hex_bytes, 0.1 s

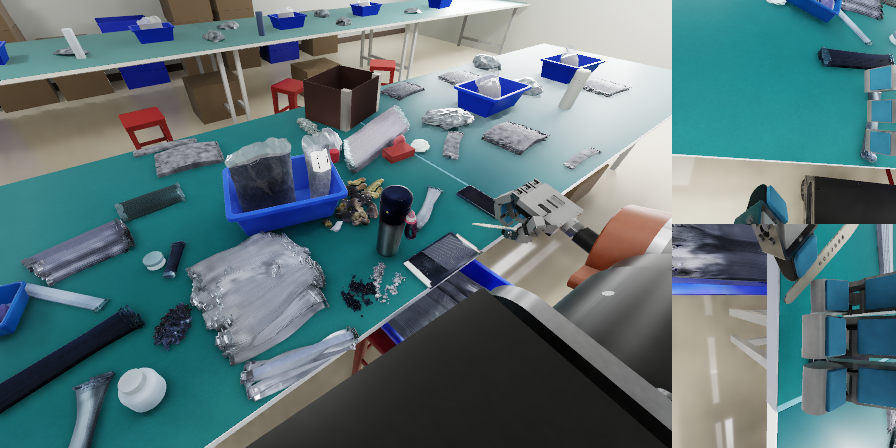R 507 610 626, -2 97 26, -6 26 -96, 0, tips -98 -73 130, -84 -88 118, -50 -87 90, -26 -103 86. L -600 464 -171, -31 94 16, 26 -7 96, 102, tips -103 47 144, -132 167 143, -104 185 141, -73 196 139. Base. Head -32 44. Camera 655, 0 69 72, 100 -1 0

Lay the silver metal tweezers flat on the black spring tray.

6B086083A7BA8067B3FFF8008008008008008008008008008008008008008008008008008004B98008008008008008008008008008008008008008007FC800800
